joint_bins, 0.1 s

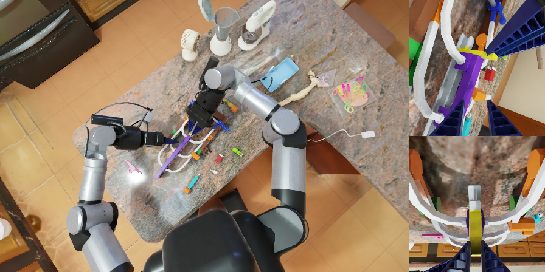R joints -77 -51 63 -57 -126 87 -7, 395 -106 90, -29 57 -77, -89 -45 0, 13. L joints -68 34 -39 -61 110 86 85, 386 -29 106, -29 -75 -59, -30 -52 80, 27. Camera 223 -84 960, 15 -7 -99, -43 -90 0

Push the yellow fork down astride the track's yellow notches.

128 128 128 128 128 128 128 65 128 128 128 128 128 128 128 66
